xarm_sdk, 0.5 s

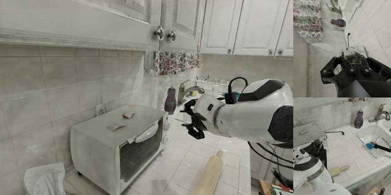R 519 -68 224, 59 -72 -38, -26 27 -93, 50. Camera 484 503 471, 31 -90 -29, -94 -34 4
arm.set_servo_cartesian([519.0, -67.5, 224.0, -112.1, -1.7, -139.9])
arm.set_gripper_position(485)

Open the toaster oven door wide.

arm.set_servo_cartesian([544.8, 8.2, 225.0, -108.9, 0.5, -128.4])
arm.set_gripper_position(487)
